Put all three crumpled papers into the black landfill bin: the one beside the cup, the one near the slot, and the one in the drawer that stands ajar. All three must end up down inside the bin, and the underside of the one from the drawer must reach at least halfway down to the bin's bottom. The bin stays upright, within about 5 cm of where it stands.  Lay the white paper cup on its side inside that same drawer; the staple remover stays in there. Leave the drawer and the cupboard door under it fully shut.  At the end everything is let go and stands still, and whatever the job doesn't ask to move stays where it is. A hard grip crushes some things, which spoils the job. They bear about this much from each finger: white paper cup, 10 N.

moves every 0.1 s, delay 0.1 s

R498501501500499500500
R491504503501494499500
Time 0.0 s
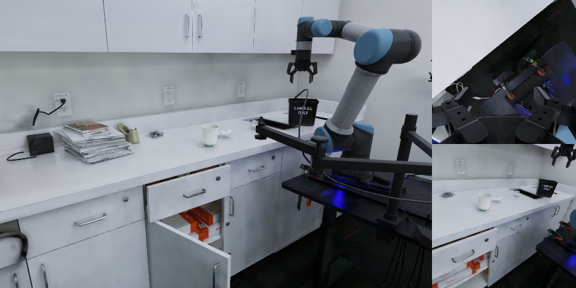C518 R611546629501600501600499499085

R480508506502488498500
R467513508504481496500
R455518508505476495500
R442523504506470495500
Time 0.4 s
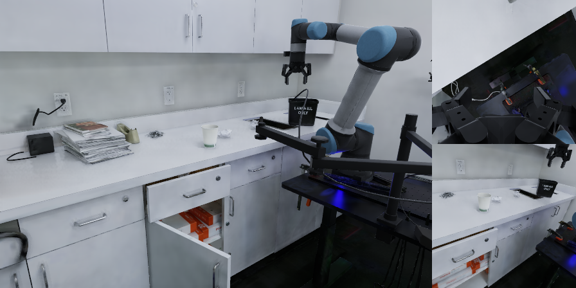C518 R601550633504600506598494519085

R430528497506466494500
R418533487507462494500
R410538475509460494500
R404541459510458494500
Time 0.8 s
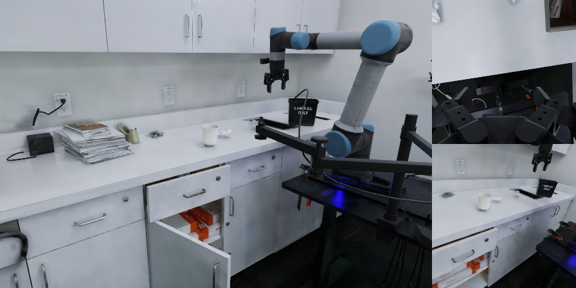C518 R577558632506598516583486554085

R403545442511457494500
R405548425511457495500
R412550410512457496500
R423551397512459496500
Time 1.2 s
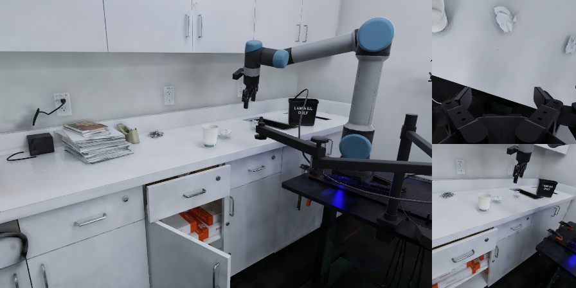C518 R536576607497594534536470588085

R436551388512460497500
R451550385511463498500
R465547387510466499500
R479543394510470499500
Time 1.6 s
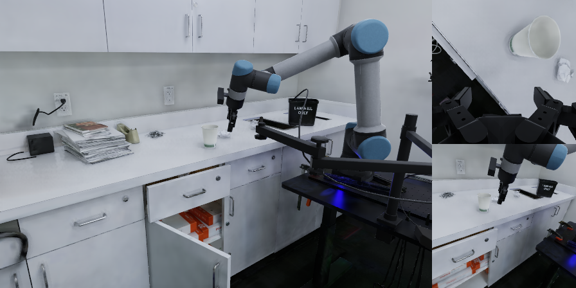C518 R514593567481589542492456589085

R489538405509474499500
R497532421507478499500
R501525441505484500500
R503516464503490500500
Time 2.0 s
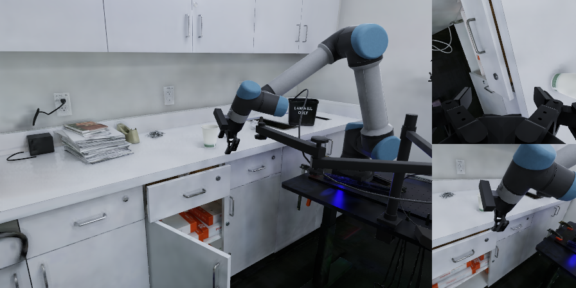C518 R510603539470585543469448580085

R503509484502496500500
R503505496
R502504500
R502504500
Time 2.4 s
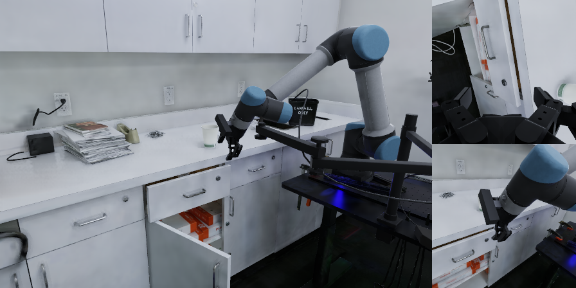C518 R510605533467584543465446577085

R502504500
R502504500
R501503500
hold
hold
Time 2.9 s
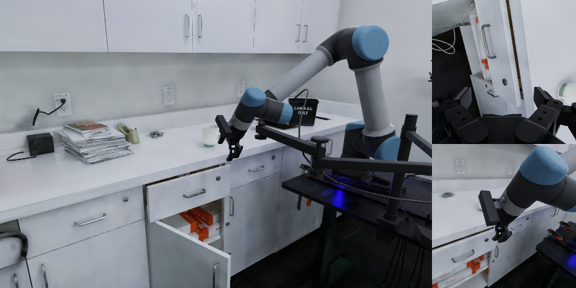C518 R511606533467584543465447577085

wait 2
R496506499
R484522497501498499500
R468544495502496498500
R456565494504494497500
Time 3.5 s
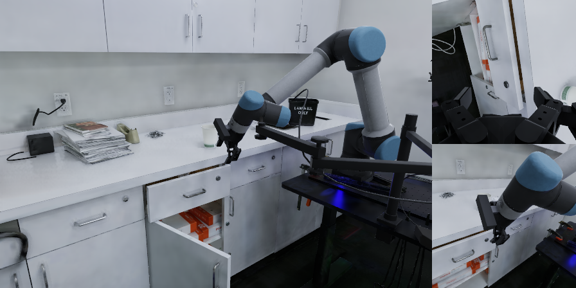C518 R506613532467584543462446575085

R453580496504493497500
R457588498505493498500
R465587499504493498500
R475574500504495498500
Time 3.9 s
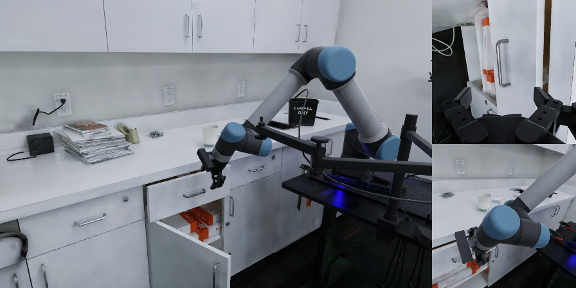C518 R490644531466582545454443568085

R485549501502496498500
R493521502
R497504502
R498499501
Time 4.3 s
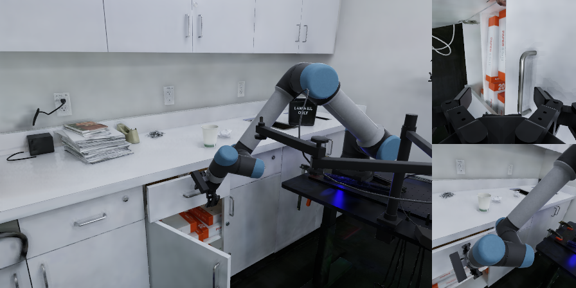C518 R487657531466582545450443566085

R498499501
R498499501
hold
hold
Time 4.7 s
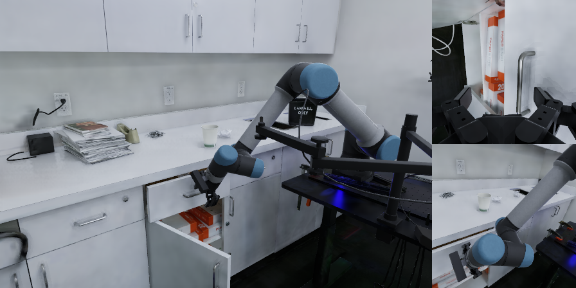C518 R487656531466582545450443566085

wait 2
R498505501
R495510503
R493515504
R495510503
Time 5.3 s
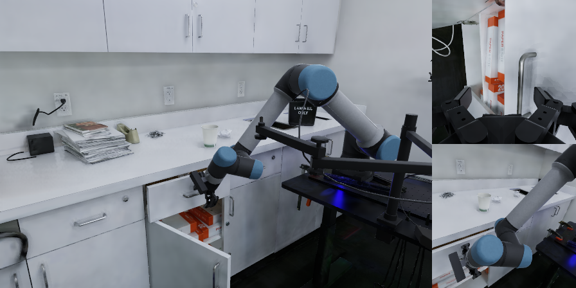C518 R485659532466582545451443566085

R497509502
R498509502
R498512501
R499511501
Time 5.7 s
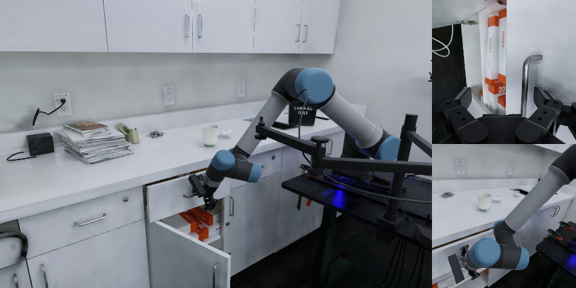C518 R484663533466582545450443566085

R500507500
R500503500
R504501495
R507501490
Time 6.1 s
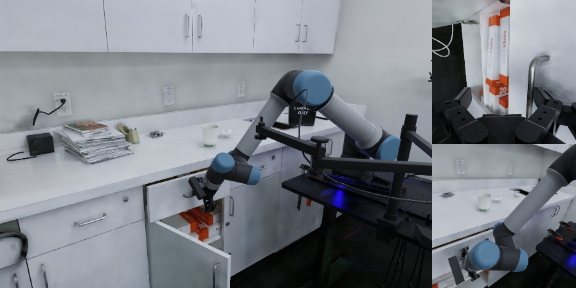C518 R484664533466582545451443566085

R511501487
R511499486
R510499488
R510498487
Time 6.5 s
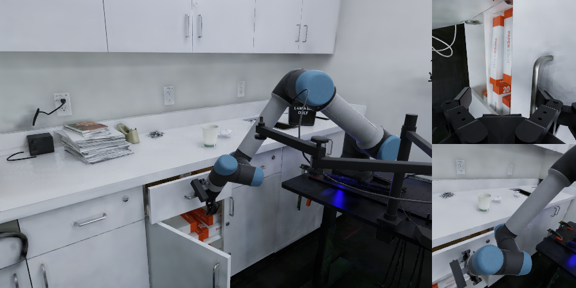C518 R487665529466582545451443566085

R511498487
R512498485
R512498486
R512498485
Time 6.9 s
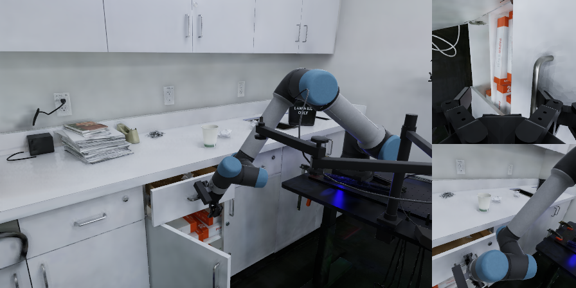C518 R491665525466582545451443566085

R512497485
R512497485
R508497490
R508498490
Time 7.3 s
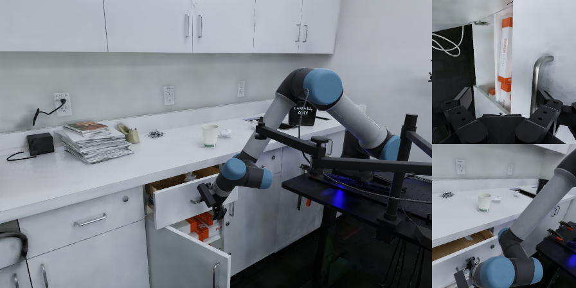C518 R494665520466582545450443566085

R509497489
R512497486
R512497485
R511497485
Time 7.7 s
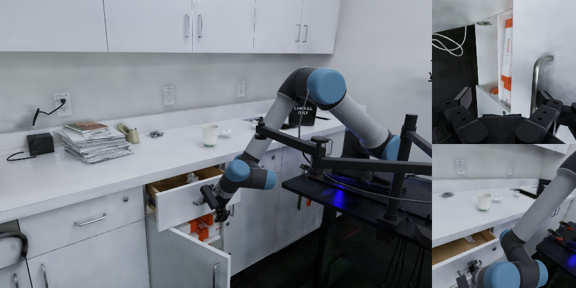C518 R497665516466582545451443566085

R512497485
R512497486
R509498490
R508498490
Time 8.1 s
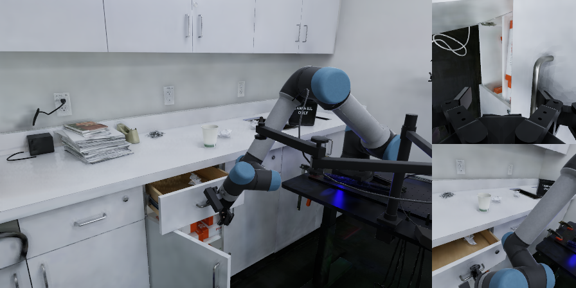C518 R501665511466582545450443566085

R509497488
R512497486
R512497485
R512498486
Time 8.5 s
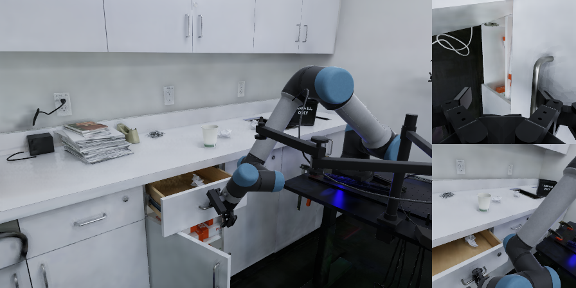C518 R503665507466582546451443566085

R512498485
R512497486
R508497490
R508497490
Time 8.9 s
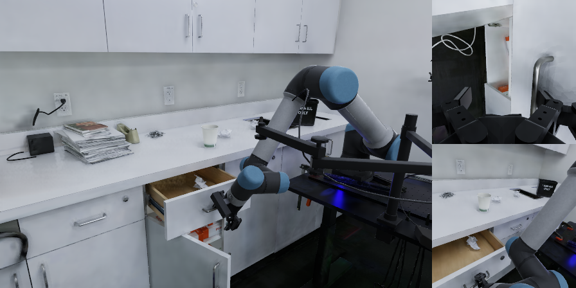C518 R507665503466582546451443566085

R509498488
R512497485
R512497485
R512497486
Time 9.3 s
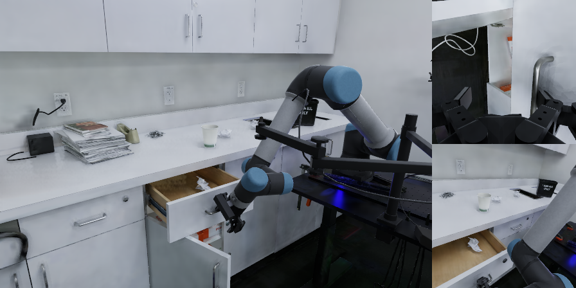C518 R510665498466582546450443566085

R511497486
R512497486
R508497490
R508497489
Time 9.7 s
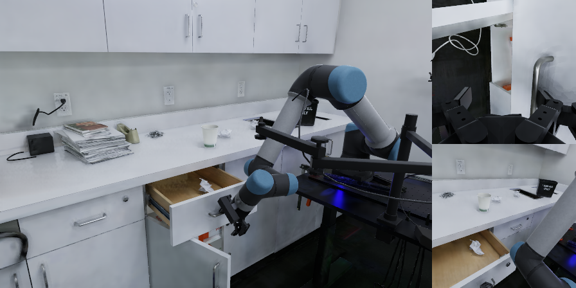C518 R514665494466582546450443566085

R509497488
R511497485
R511497486
R510497487
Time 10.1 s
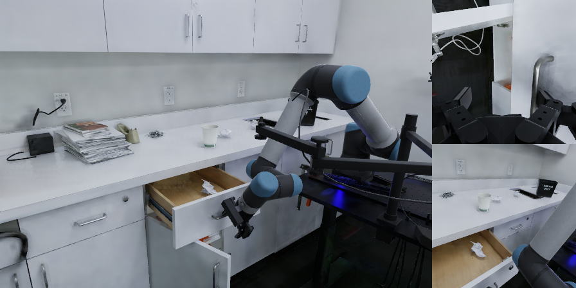C518 R517666490466582546450443566085

R509497488
R508497489
R508497490
R507497491
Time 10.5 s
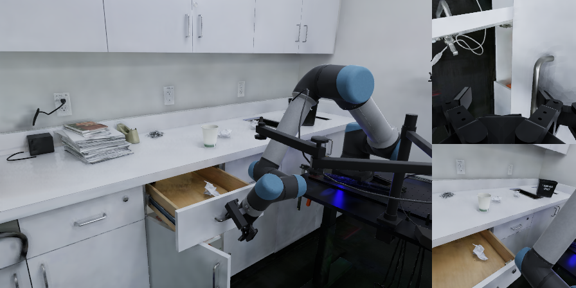C518 R519666486466582546450443566085

R505491492
R504485493
R504481494
R504481494
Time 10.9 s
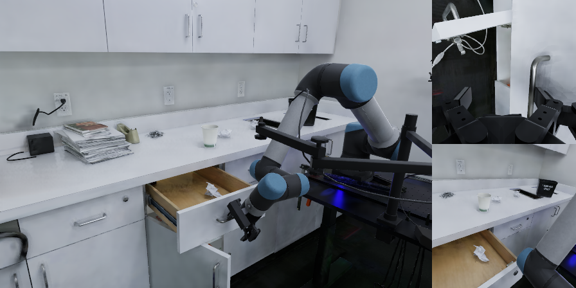C518 R521663484466582546450443566085

R504481494
R503487496
R502492497
R501496499
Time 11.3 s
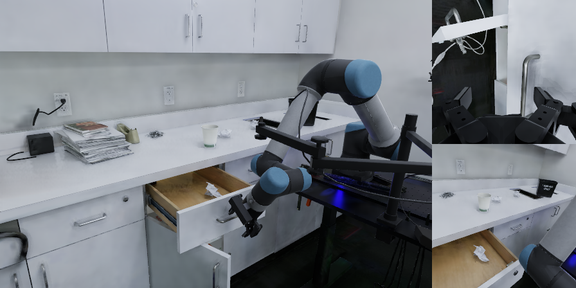C518 R522659483466582546450443566085

R501496499
R500496499
R500497499
R500498499
hold
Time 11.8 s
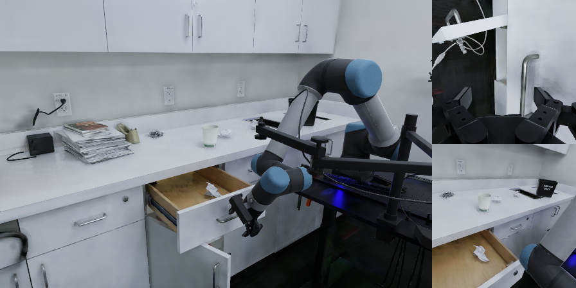C518 R522658483466582546450443566085

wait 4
R502493501498502501500
R506477503492507504500
R513455507484514507500
R521437510477521509500
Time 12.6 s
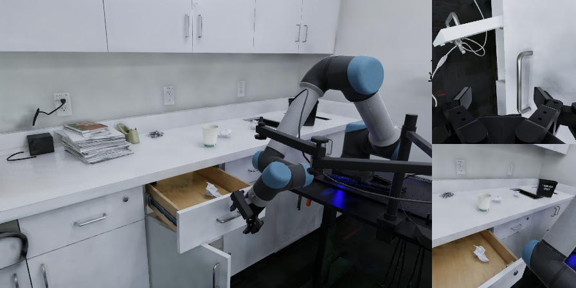C518 R523653483466584542456446571085

R528429513473524509500
R533429514472525508500
R535438514474523507500
R531451512478519505500
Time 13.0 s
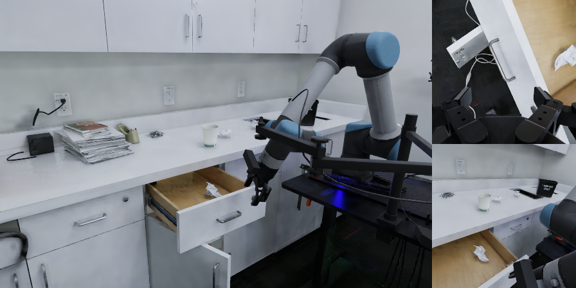C518 R534628487465590524485469594085

R522470508486512503500
R509487505493505501500
R502498502
R499501501
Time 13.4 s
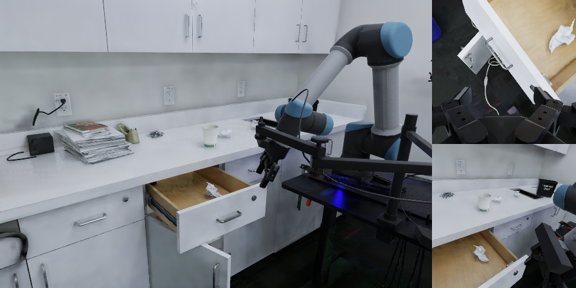C518 R541617489464592514500485599085

hold
hold
R492504506499504500500
R474512520497514498500
R449523541493527496500
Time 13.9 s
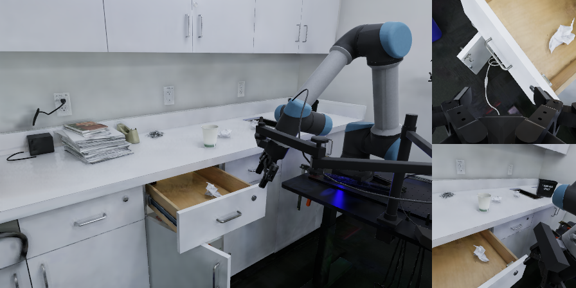C518 R540618491464592514503486599085

R430534563490538494500
R422543582489545494500
R425547593489547493500
R436545594490545494500
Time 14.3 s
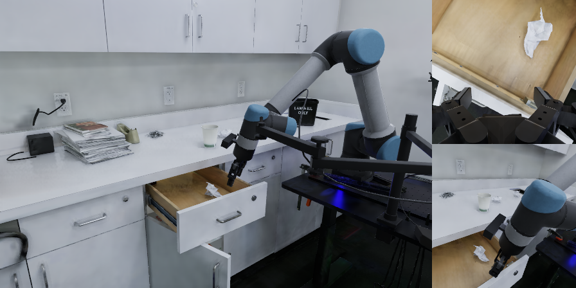C518 R513632520480596517554497584085

R452538581491537495500
R471527555494525497500
R487514525497511498500
R497506507
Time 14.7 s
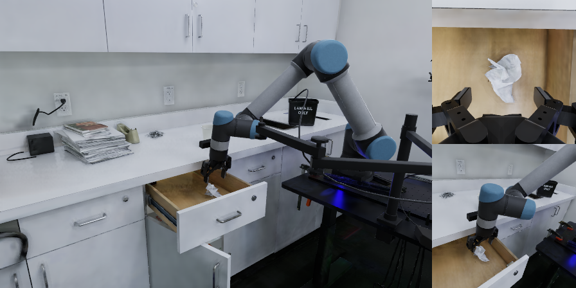C518 R501642543489598514580501560085

R500502500
R500503500
R501503500
R500502500
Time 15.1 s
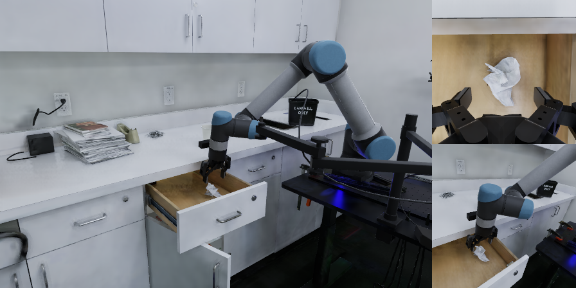C518 R501642543489599514580500560085

hold
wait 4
R500507501
R499513501
R498517502
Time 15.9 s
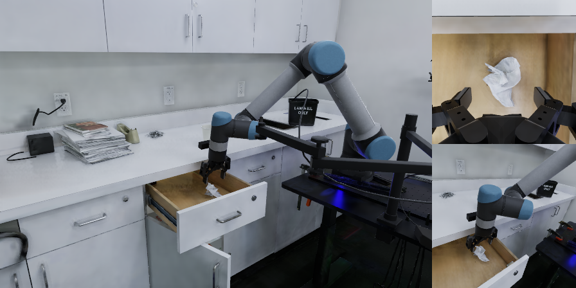C518 R501644543490599514580500560085

R498516502
R498514502
R498514501
R498515502
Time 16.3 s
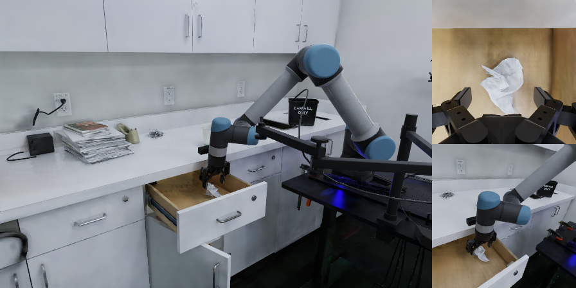C518 R500649543490599514580500560085

R498516502
R498514502
R498513502
R498511502
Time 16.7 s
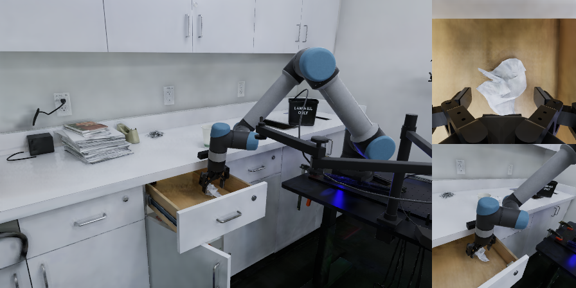C518 R500655544490599514580500560085

R498510502
R498506501500500501460
R498504501500500501460
R499502501500500500460
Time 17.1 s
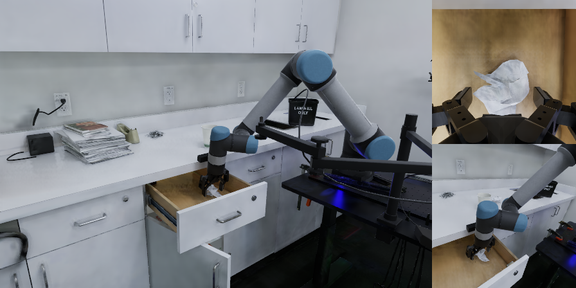C518 R499658544489598514580500560076

R500502501500500500460
R500500501500500500460
R500500501500500500460
R500494501500500500460
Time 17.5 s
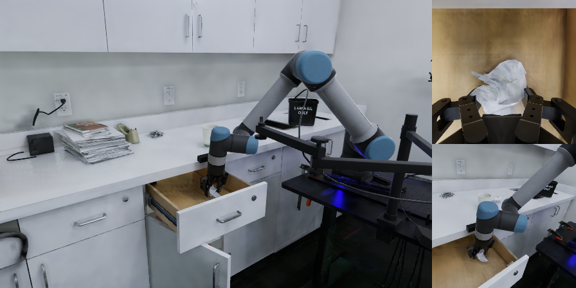C518 R499658544489598514580501560051

R500487500500500500460
R500482500
R500481500
R499482500
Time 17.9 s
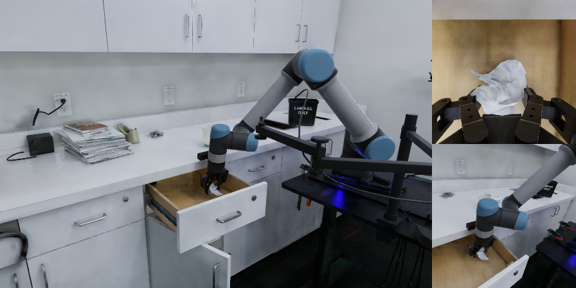C518 R499655544490599514580500560051

R498487500
R498492500
R498495500
R499496500
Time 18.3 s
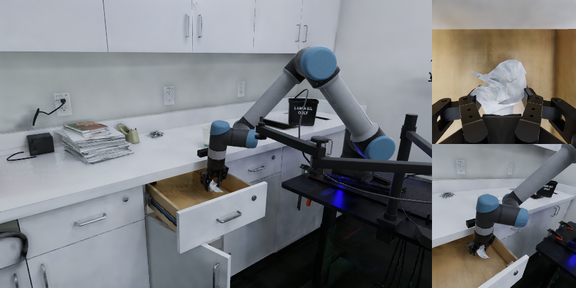C518 R499652544490599514580500560051

R499496500
R499497500
R500498500
hold
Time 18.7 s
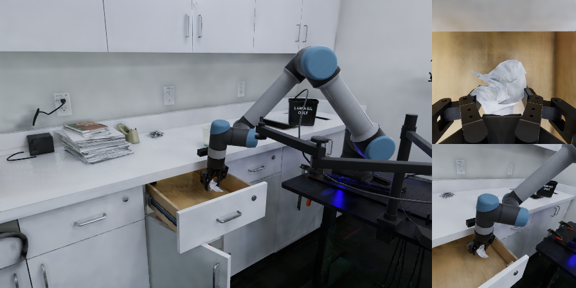C518 R499651544489599514580500560051

hold
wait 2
R504493503
R515474510499502499490
R533450520498504497490
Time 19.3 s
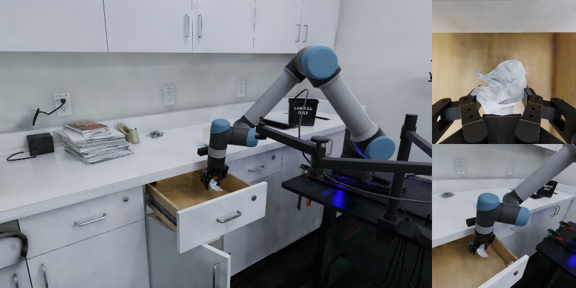C518 R501648545490599513580500560051

R551431527497505496490
R566425529497505496490
R574429527497505496490
R575441521497505496490
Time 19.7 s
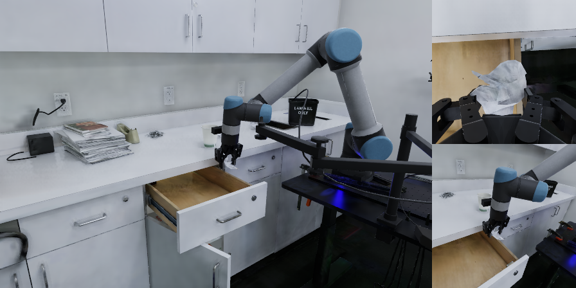C518 R519626553494599510583499555051

R564457515497505496490
R543475508498503498490
R520490504
R506499501
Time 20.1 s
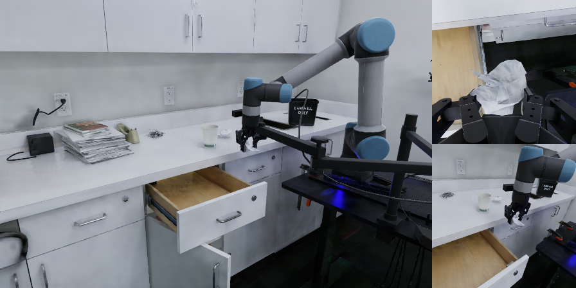C518 R540610558498600507586498551051

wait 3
R499500504
R495498515500502500490
R490495532500504501490
R485492550499506503490
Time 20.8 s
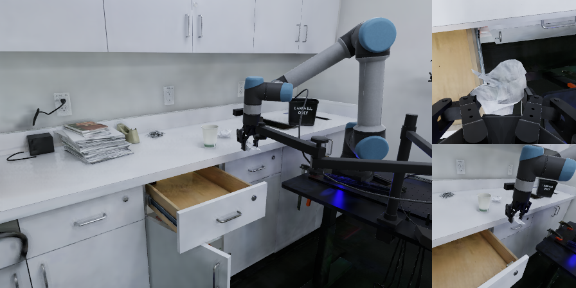C518 R540610561498600507587498550051

R483488568499507504490
R484484585500509505490
R488481600501510505490
R496479614501512506490
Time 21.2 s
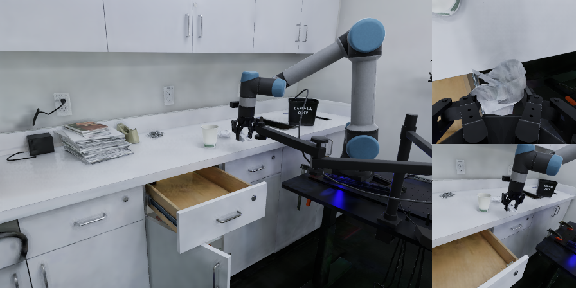C518 R536605587494600508591502541050

R506476625502512507490
R519474634503513507490
R534472639504513507490
R550470641505514506490
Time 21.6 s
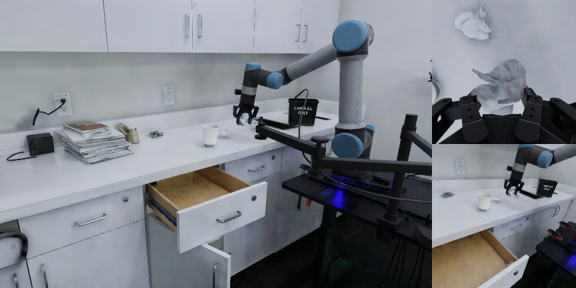C518 R543595639487598513597510524050

R566470638507514506490
R580469633508514505490
R555480582505509503490
R562479576505509502490
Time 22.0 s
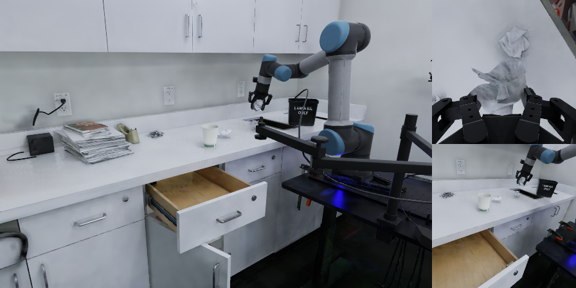C518 R570585684484596524599514509050

R577478578506510501490
R611470600509513501490
R612472584508512500490
R610474569508511499490
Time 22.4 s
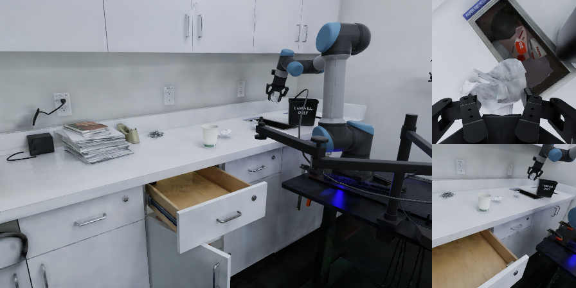C518 R598578708487594532599515498050

R603476555507510499490
R592479541506508498490
R576483530505507499490
R557487520504505499490
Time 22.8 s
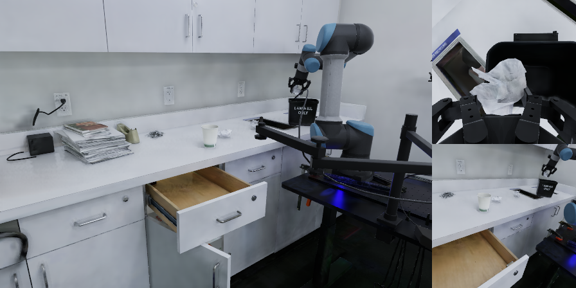C518 R636569725493591541598513488050

R535492512502503499490
R515496506
R504499503
hold
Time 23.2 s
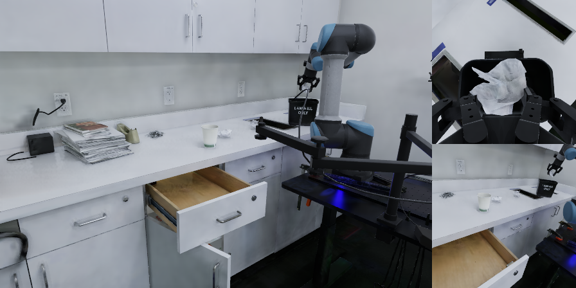C518 R648566729495590543598513484050

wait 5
R499513503497500500490
R497545510487500501490
R494585515476499501490
R491610514469499500490
